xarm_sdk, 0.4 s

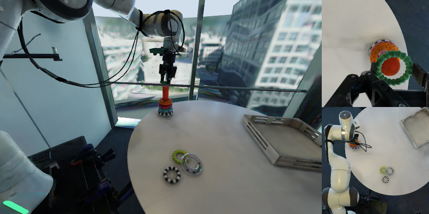R 682 98 222, -20 1 -98, 12 99 -2, 63. Camera 212 -430 424, 56 68 -47, 77 -64 -1
arm.set_servo_cartesian([681.8, 98.0, 221.9, -179.1, -11.3, 172.9])
arm.set_gripper_position(613)

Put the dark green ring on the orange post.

arm.set_servo_cartesian([686.6, 95.7, 215.6, -176.6, -11.7, 170.7])
arm.set_gripper_position(230)
